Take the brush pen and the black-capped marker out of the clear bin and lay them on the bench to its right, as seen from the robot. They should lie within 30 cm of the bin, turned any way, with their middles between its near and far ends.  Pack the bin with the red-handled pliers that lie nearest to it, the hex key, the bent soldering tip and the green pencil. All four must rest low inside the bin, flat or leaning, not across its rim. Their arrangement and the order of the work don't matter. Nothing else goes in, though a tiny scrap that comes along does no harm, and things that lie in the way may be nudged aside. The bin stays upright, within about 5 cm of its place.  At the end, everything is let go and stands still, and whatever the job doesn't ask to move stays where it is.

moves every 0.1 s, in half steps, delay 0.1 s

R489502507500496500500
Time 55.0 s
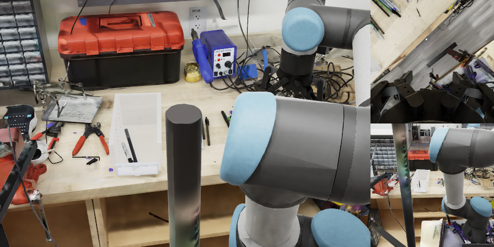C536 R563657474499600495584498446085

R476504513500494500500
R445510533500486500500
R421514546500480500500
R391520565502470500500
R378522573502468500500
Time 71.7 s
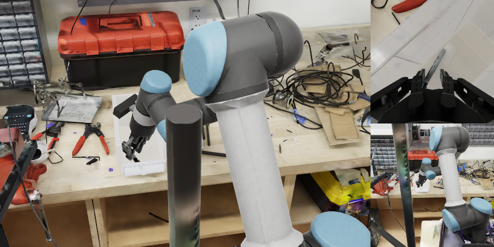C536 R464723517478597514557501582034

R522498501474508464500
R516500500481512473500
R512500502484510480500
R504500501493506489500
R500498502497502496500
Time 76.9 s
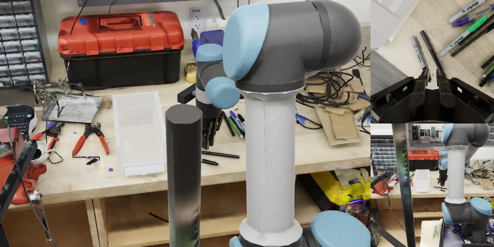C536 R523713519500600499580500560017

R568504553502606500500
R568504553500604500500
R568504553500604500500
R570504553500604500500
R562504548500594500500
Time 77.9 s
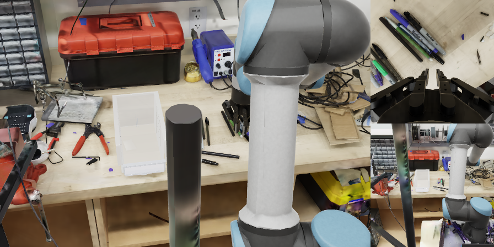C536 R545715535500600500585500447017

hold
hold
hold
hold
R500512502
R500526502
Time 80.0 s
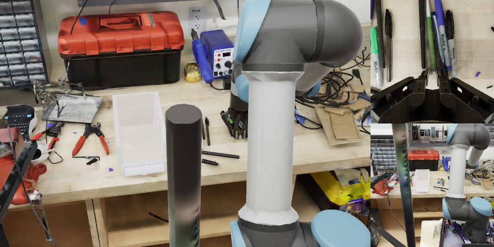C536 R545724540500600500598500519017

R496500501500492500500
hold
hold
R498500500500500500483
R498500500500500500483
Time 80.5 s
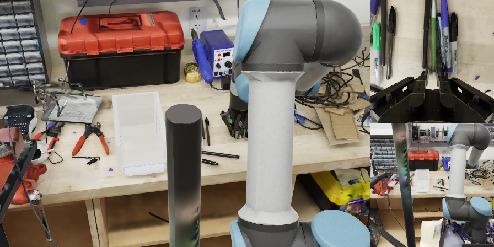C536 R545724540500600500598500522015

R498500500500500500485
R498500500500500500493
R498500500500500500493
R500500500500500500493
hold
R500486500
R500472500
R492434497500498500493
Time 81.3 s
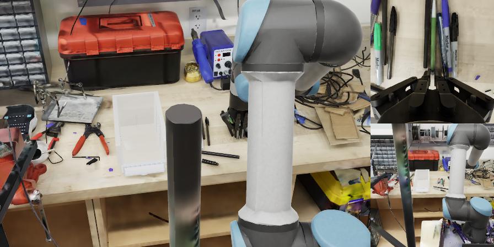C536 R544722540500600500598500522007

R484406496500496498493
R456382484499488494493
R431378473500482488493
R406382462498476484493
R398390459500474484493
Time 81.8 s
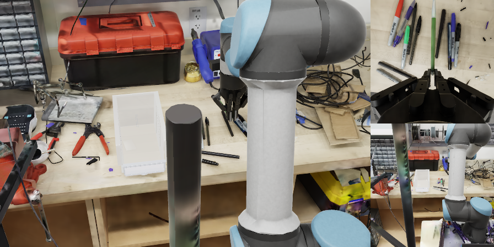C536 R533699535506600498595495532007

R389408455500472482493
R383420453502470482493
R374444447503468480493
R368458445503468480493
R364478444505468478493
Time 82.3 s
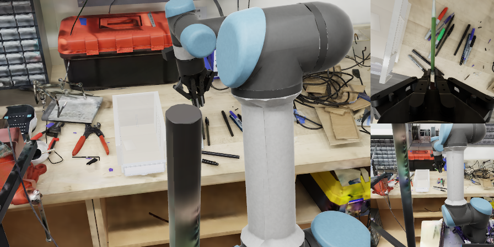C536 R505684524521598502582481554007

R362490446505468478493
R379498452507472481493
R395498456504476482493
R429498471504484488493
R452500480503488492493
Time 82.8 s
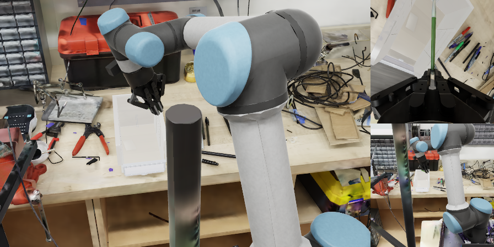C536 R479682513534593511565468569007

R481500493502494498493
R492500497
hold
hold
hold
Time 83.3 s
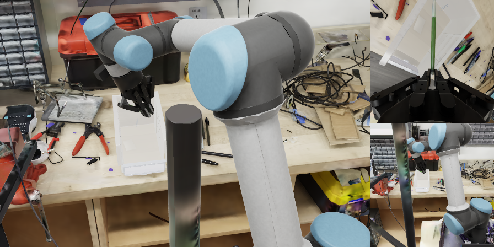C536 R476683512534593513563467570007

R502514500
R504528501
R506568501500502500493
R506598501
R504626501
R504632501
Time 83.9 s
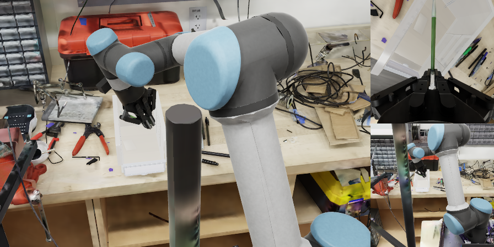C536 R477698513534593513564467569007

R504612499
R504590499
R504554499
R502536498
R504514499
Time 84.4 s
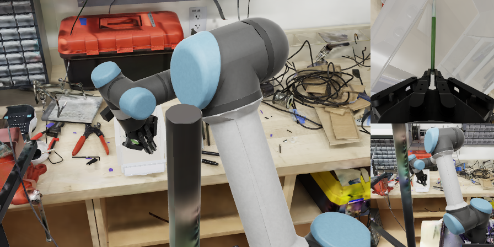C536 R477717513534593513564467569007

R502508500
R502504498500500498514
R502504500500500500507
R502502498500500500507
hold
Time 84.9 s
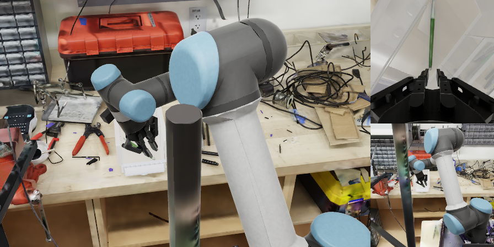C536 R477717513534593513564467569014

hold
hold
hold
hold
R500486500
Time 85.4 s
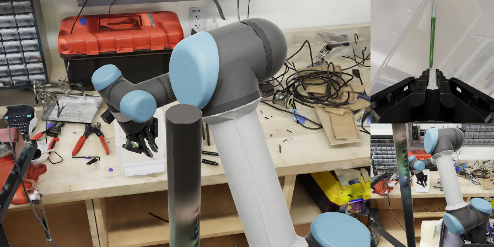C536 R477717512535593513564467569014

R500472500
R500432502
R500404502
R503374504500502500500
R507368505
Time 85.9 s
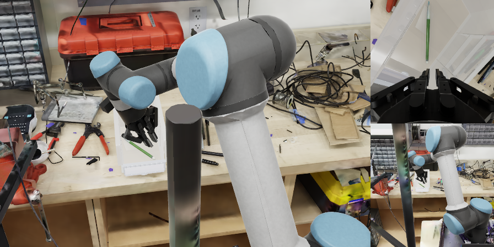C536 R478703512535593512564467570014

R537390509499510504500
R565420512499518508500
R609464518498530514500
R630488521498534516500
R647516521498538516500
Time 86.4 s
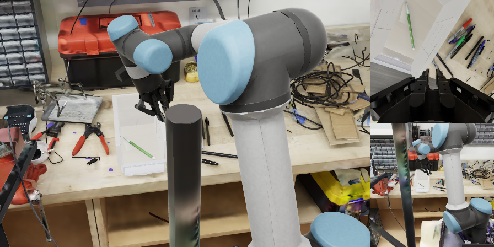C536 R495688515530595506576472559014

R645526521498538516500
R643540520500538516500
R641544520500538516500
R639550520502538516500
R639550520502538516500
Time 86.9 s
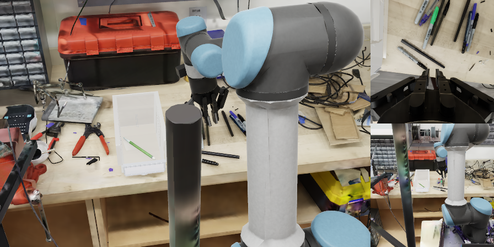C536 R531698519517598497594485530014

R638552522504538515500
R638550522504538515500
R638552522506538515500
R637554520506538515500
R621548518506534513500
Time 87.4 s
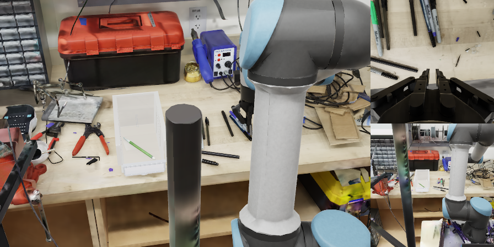C536 R559709524506600498600494503014

R607542516505528511500
R573530511503520506500
R550522506501514504500
R520512503502506502500
R510506501
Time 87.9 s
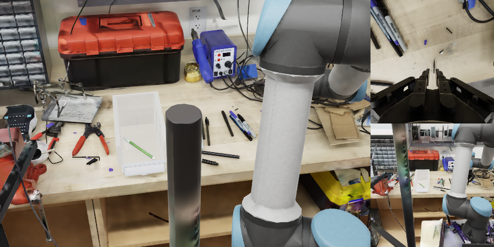C536 R575715526500600500599500488014

hold
hold
hold
R500516500
R500530498
R500544498
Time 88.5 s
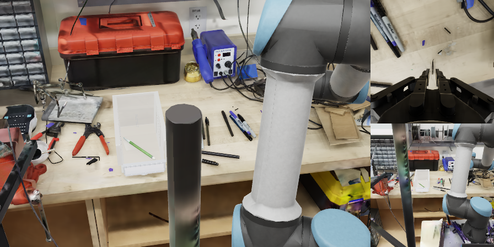C536 R575717526500600500599500488014

R500546500498502500500
R500534500
R500522500
R500508500
R500506500
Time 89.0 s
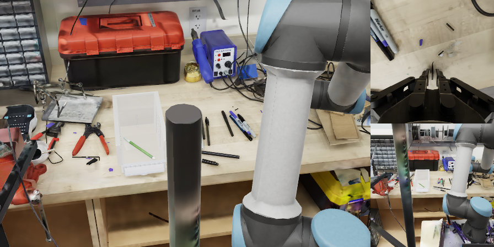C536 R575724526500600499599500487014

hold
hold
R500500500500500500485
R500500500500500500485
R500500500500500500488
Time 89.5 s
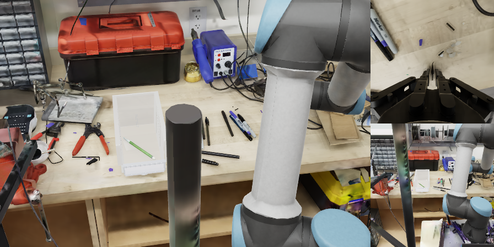C536 R575724526500600499599500487004

hold
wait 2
R500488500
R500474500
R488438500500504500496
R476412501502506500496
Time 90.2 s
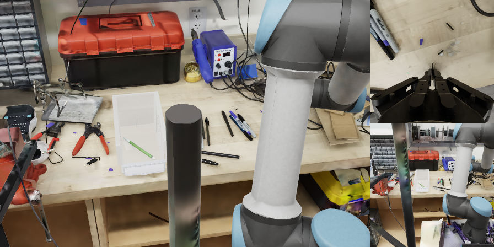C536 R575720525500600499599500486004

R434408496502518500496
R400424491502528500496
R369438487502538500496
R361444486502540500496
R355448485502540500496
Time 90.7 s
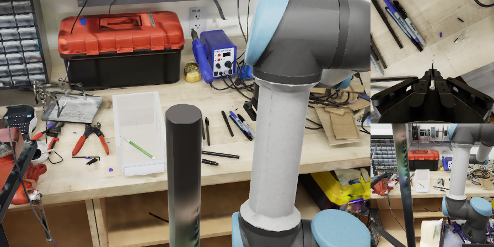C536 R553704523500600499594500465004

R355448485500540500496
R355448485502542500496
R355448485502542500496
R353450485502542500496
R353450485500540500496
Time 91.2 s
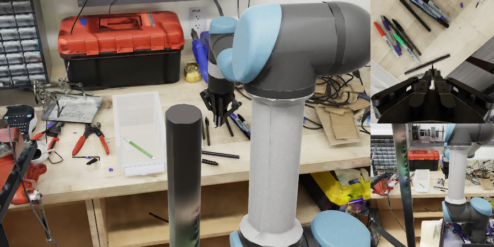C536 R516693519500600500575500433004

R351460483500542500496
R351468483500542500496
R349480481500542500496
R349486481500542500496
R365492483500538500496
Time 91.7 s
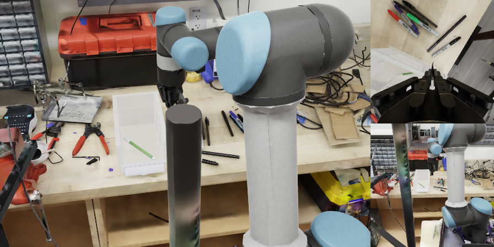C536 R483688514500600500548500412004

R381496487500534500496
R420498492500522500496
R444498493500514500496
R476498497
R488498498
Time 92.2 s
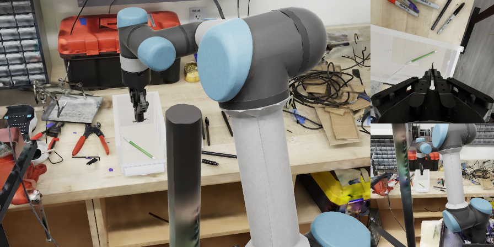C536 R468688513500600500535500406004

R498498500
R498496500
R498496500
R498496500
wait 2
R500512500
R502526500
R504566501
R506596501
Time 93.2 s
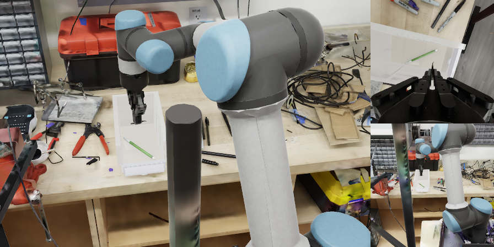C536 R468694513500600500535500406004

R506624501
R504630501
R504612501
R504588499
R504554499
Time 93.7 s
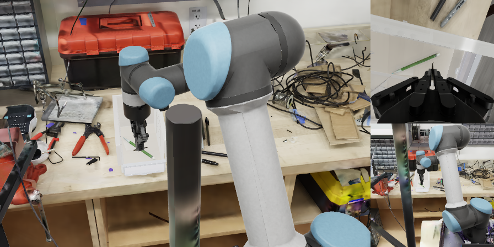C536 R468716513499600500535500407004

R504536499
R502516500500500500514
R502510498500500500510
R504506499500500500510
R504506499
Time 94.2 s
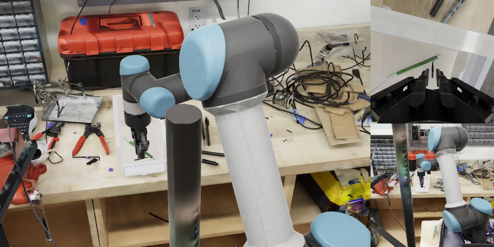C536 R468720513499600500536500407015

R502504498
R502504498
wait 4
R502488500
R502474500
R500434502
R498402504
